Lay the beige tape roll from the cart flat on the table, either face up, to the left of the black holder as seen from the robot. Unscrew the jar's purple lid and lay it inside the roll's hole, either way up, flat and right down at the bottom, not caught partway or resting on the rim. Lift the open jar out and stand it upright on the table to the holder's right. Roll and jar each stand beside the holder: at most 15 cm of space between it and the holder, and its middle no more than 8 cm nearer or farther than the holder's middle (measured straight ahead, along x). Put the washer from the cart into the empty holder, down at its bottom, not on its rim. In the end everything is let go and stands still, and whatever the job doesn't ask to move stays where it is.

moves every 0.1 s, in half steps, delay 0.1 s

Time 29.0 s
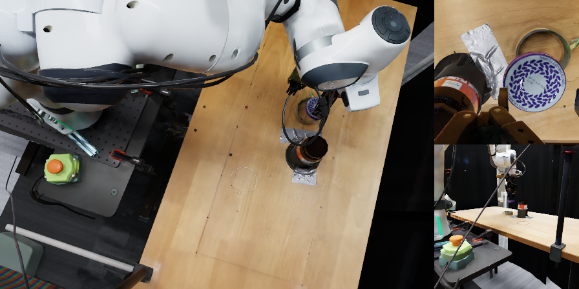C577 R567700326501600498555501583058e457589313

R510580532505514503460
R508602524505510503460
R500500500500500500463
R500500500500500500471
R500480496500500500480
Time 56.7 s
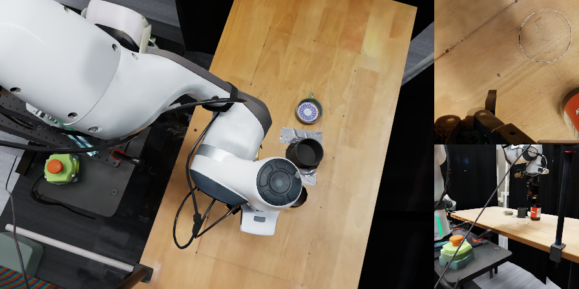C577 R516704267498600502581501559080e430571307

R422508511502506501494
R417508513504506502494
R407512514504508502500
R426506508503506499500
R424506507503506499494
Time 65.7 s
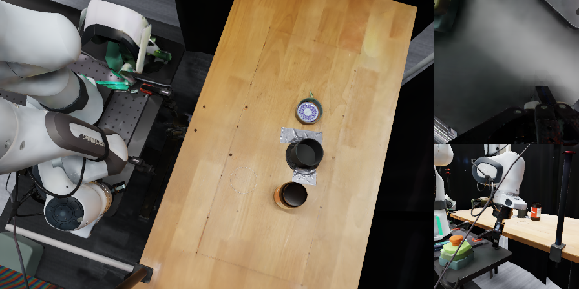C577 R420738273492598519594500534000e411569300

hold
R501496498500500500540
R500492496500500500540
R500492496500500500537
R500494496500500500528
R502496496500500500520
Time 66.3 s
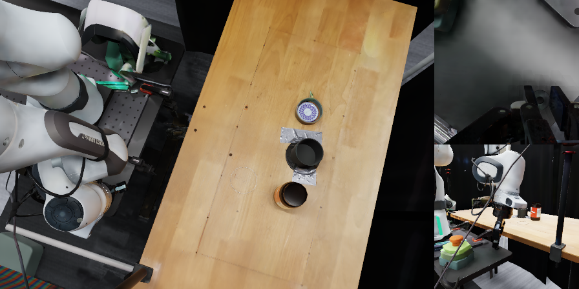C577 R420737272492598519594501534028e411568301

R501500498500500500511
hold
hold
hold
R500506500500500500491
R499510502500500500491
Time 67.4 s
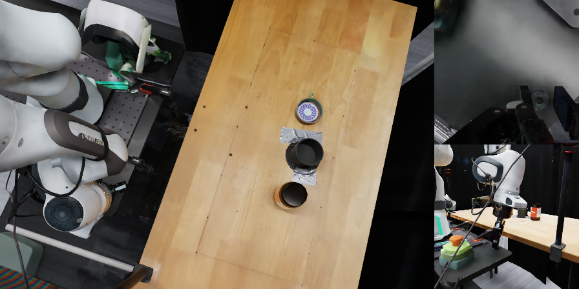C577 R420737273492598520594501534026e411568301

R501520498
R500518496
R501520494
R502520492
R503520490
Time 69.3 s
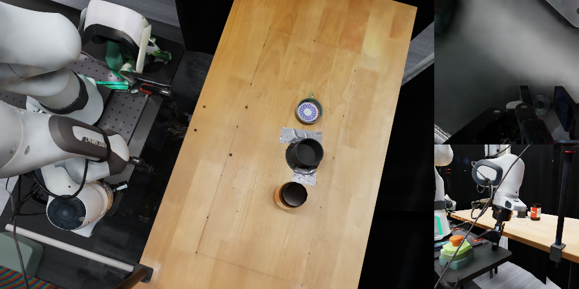C577 R420739273493598519594500534027e412570298

R497500496500498500473
R497502496500500500476
R496502498500500500482
R496502498500500500482
R496502498500500500482
R496502498
R496502498
R496502498
R496502498
R496502498
R496502498
R507476495
R518452491
R551418493
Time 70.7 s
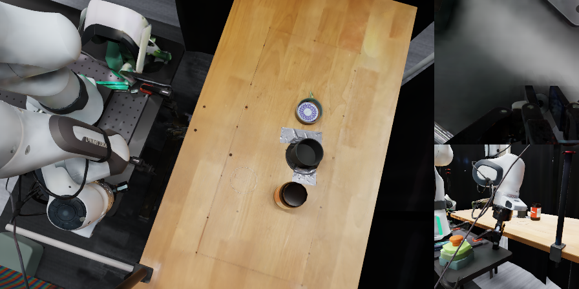C577 R421739272493598519594500534018e412569299

R579386501
R596386514498498499490
R599396527
R591414538496496500490
R560440536
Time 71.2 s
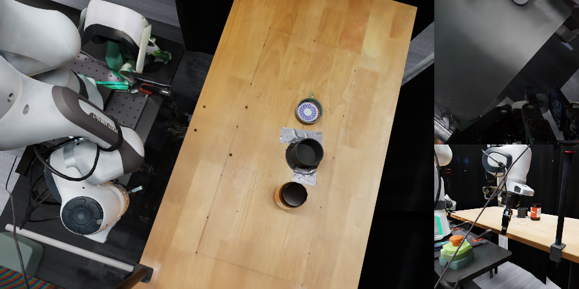C577 R436726271493598517593500536018e411564313

R558454540
R564462542498500499490
R575464546498498499490
R562468541
R566466542498498499490
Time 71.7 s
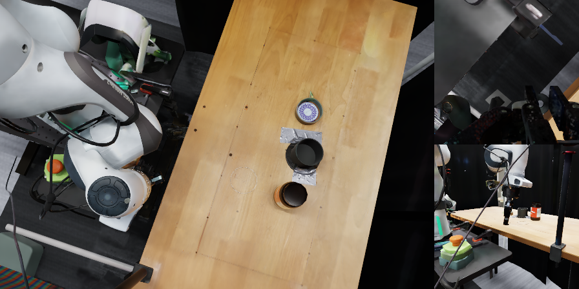C577 R449720275494599514593500537018e412562322

R569464541
R578462545498498499490
R563466540
R564466542500498500490
R566466542499498502490
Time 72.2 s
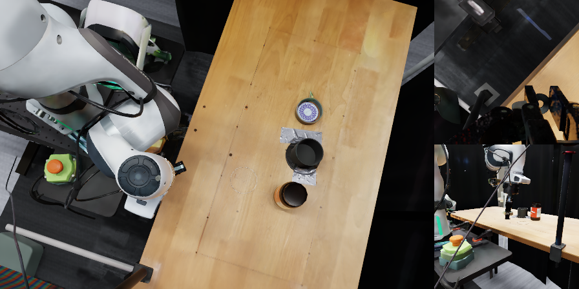C577 R463717280495599511592500539018e413562325

R576464544497498501490
R560470541
R560470541499496502490
R563472540499496502490
R573470541499496502490
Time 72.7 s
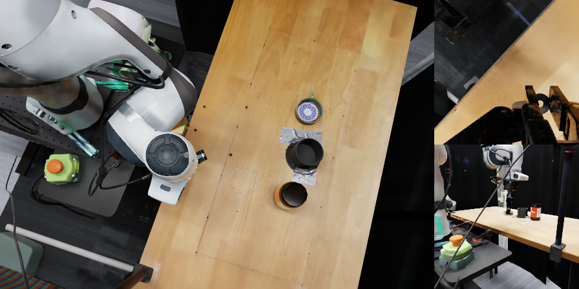C577 R476713286497600508592499540018e414562327

R557476534
R560478536500496504490
R562480537498496504490
R573478541497494505490
R558482535499494506490
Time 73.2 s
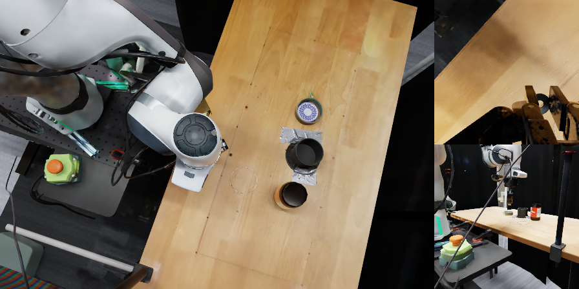C577 R490710291499600506591498542018e417563327

R561480534500496504490
R566480533498496504490
R576480535498496504490
R560484532499496506490
R564486529499496506490
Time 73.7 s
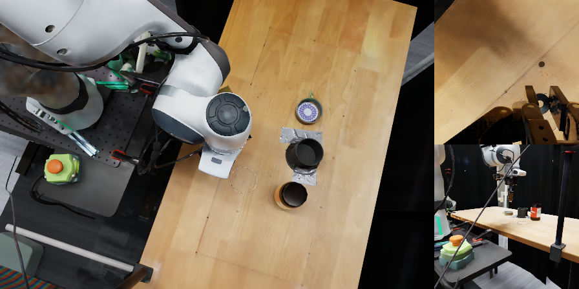C577 R504707296501600503590498544018e421564324

R568486525499496506490
R580486524497496505490
R563488522499496506490
R568492520499496506490
R573492516499498506490
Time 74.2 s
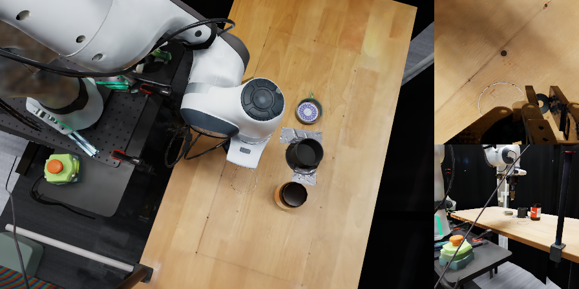C577 R519705300501600501589498545018e427568319

R586492513499498506490
R567494510501498507490
R571496503501498507490
R576500497499498506490
R586500495499498506490
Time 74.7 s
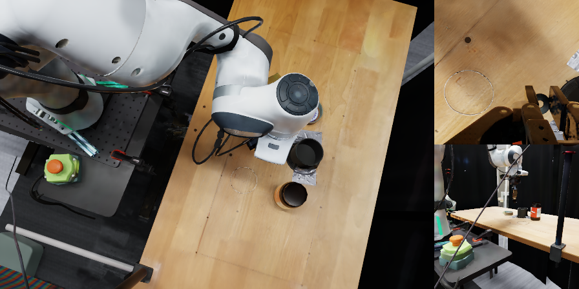C577 R534705301502600501589498546018e435573313

R569498498499498506490
R573500495499498506490
R577500491499498506490
R587500489499498506490
R572498492499498506490
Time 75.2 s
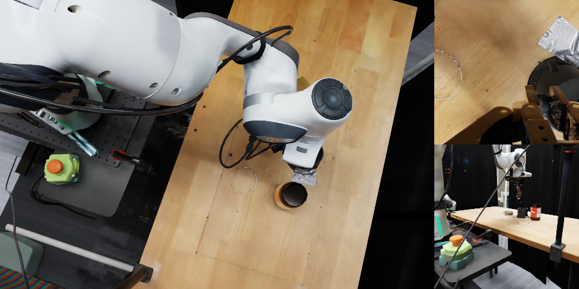C577 R547706299502600501589498546018e444579308

R569516493499498506490
R569530493499498506490
R572540492499500506490
R555556495499500506490
R535560498499500506490
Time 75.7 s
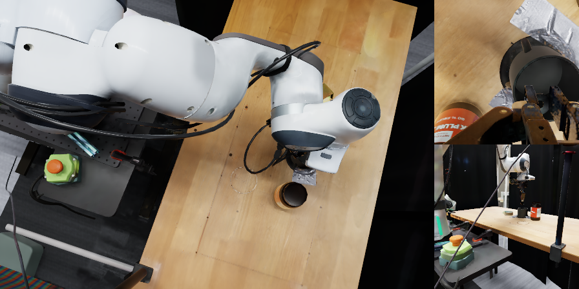C577 R559712297502600501589498546018e453589305

R518558500499498506490
R511542501
R511528501
R512516502
R512510502
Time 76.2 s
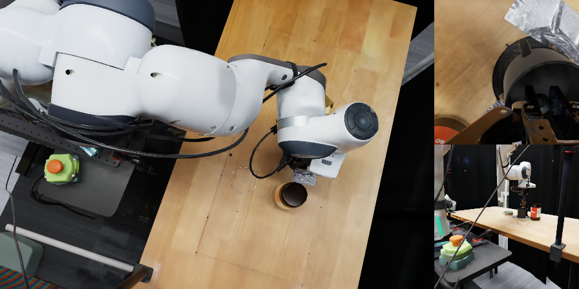C577 R561725297499600502589500546018e459598302

R512502504
R510500503
R510500503
R510502503
R510504503
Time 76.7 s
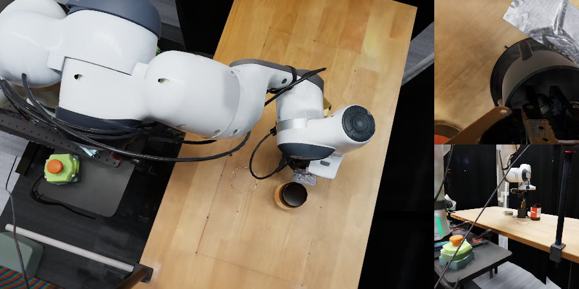C577 R561729297499600502589500546018e461601302

R510502503
R508498502
R506496501
R504494500
R504494500
R504494500
R504494500
R504494500
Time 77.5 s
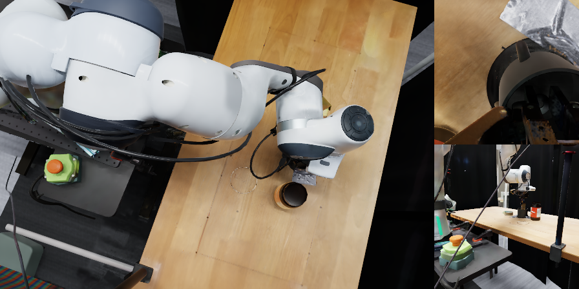C577 R562730297499600501589500547018e462602302

R503494499
R503494499
R502494501
R502494501
R499496502
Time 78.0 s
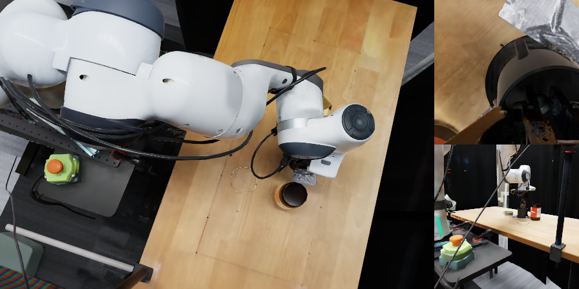C577 R563729297499600501588500547018e462602302

R497496501
R497498501
R497498501
R497498501
R497498501
R497498501
R497498501
R497498501
R497498501
R497498501
R496498500
R496498500
R496498500
R496498500499500502514
R497498501499500502505
R497498501500500500505
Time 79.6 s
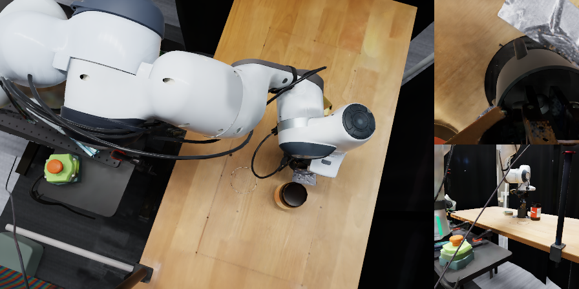C577 R563729297499600501588501547025e462602303

hold
hold
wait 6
R498476499
R500454500
R499416502500498500500
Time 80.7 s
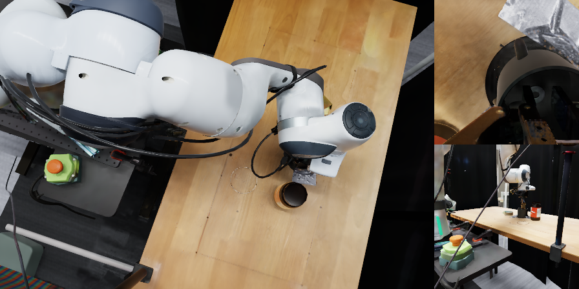C577 R563727297500600500588500547023e461600303

R496388507
R489376526504484502527
R483376541504472500527
R475390552506460501540
R472402558506456501539
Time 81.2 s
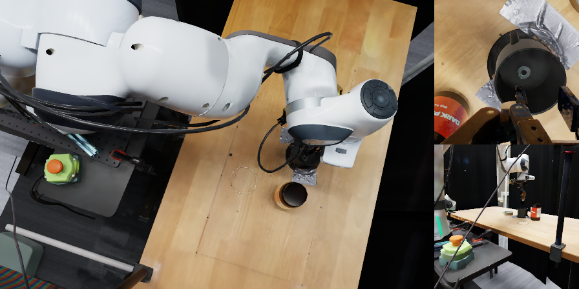C577 R563708299500600498585501553039e456592306

R473422551508458502540
R475436543506464501536
R482460526506476501527
R487480516506484501519
R494494508508490502510
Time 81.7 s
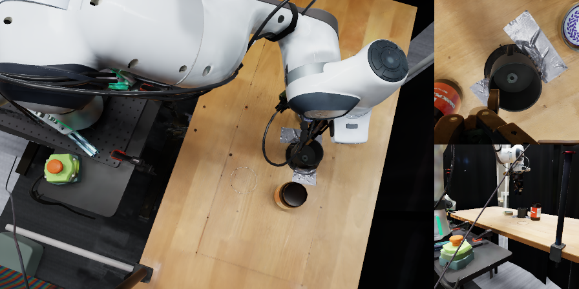C577 R560694307500600497572502570085e449583310

R497500505508494502500
R499500506509496500500
R501500507509496500500
R503500506507496499500
R504500505
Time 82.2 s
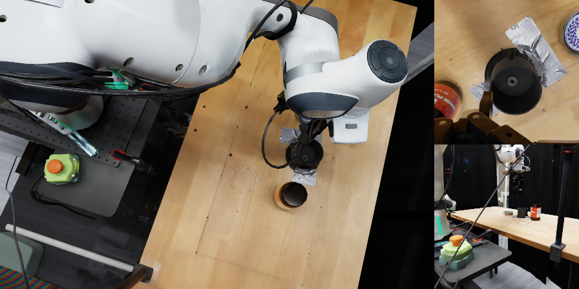C577 R559694308499600499570501571087e449583310

R504502505
R504502502
R504504502
R504504500
R503504499
R503502499
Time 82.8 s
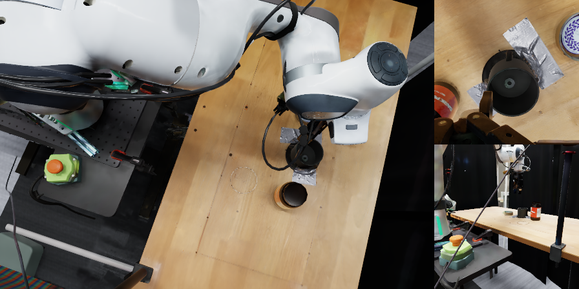C577 R559694308499600501569500572087e449583310

R505500498
R505498498
R505498498
R505498498
R504498500
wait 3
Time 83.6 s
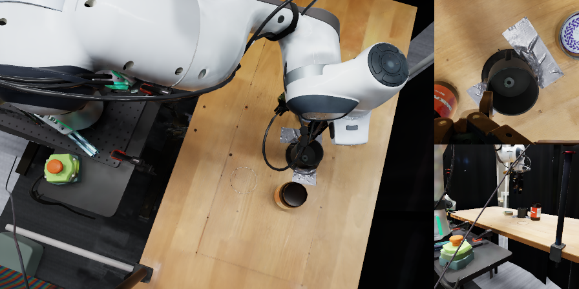C577 R559694308499600501570500572087e449583309

hold
hold
hold
hold
hold
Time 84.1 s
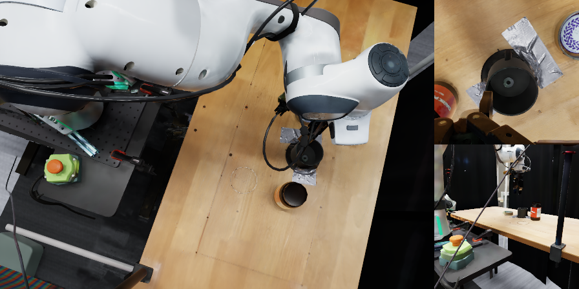C577 R559694308499600501569500572087e449583309

hold
hold
hold
hold
hold
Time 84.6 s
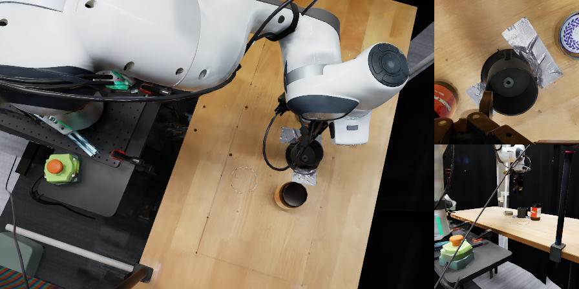C577 R559694308499600501569500572087e449583309

done
